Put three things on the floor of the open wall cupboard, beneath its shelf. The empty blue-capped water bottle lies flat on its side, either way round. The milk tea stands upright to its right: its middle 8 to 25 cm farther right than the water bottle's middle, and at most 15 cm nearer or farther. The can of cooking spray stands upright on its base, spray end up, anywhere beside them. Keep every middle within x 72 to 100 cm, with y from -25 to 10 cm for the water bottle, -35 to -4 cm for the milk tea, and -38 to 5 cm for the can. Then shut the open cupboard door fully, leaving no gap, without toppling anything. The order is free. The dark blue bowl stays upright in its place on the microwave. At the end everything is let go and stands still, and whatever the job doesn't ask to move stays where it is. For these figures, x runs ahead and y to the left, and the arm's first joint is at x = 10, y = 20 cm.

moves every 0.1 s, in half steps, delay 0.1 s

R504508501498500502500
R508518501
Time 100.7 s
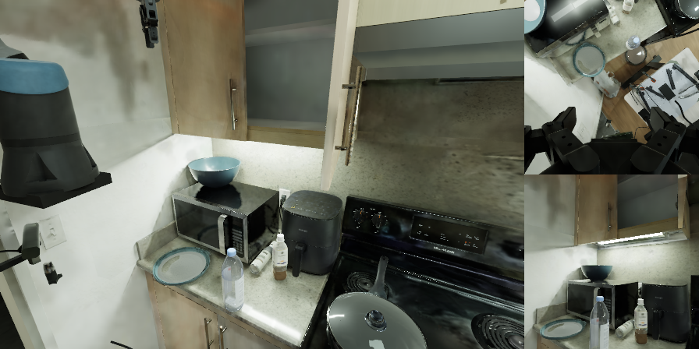C518 R421467443500600501550501413085

R522544503491498505500
R530564504489496507500
R546596506482494512500
R553614508480492513500
R562634507477490517500
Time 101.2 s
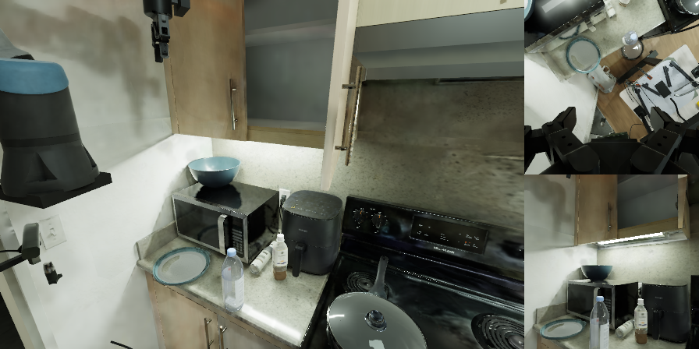C518 R429481445494600492553496415085

R562638507477490517500
R562642505479490517500
R562642505481490518500
R563642501483490518500
R563642501483490518500
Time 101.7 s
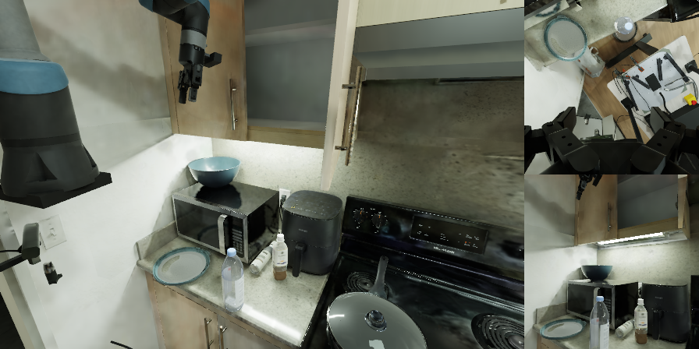C518 R444512447483596476561491421085

R561642498486490516500
R561644500488490516500
R559642498490490517500
R559642498490490517500
R559642496490490515500
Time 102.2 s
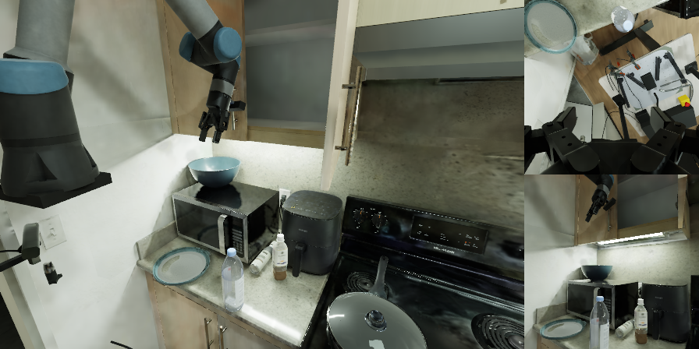C518 R458544447474590466568492427085

R559644496492490513500
R557644494494490513500
R553644493494490513500
R552646491494492511500
R548646491496492512500
